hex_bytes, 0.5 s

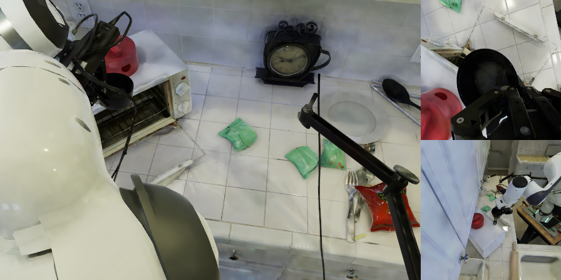R -238 563 524, 28 95 13, -39 23 -89, 6. Camera 840, 0 80 59, 100 0 0

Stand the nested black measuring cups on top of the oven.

49086872B8057ED7DBFF7
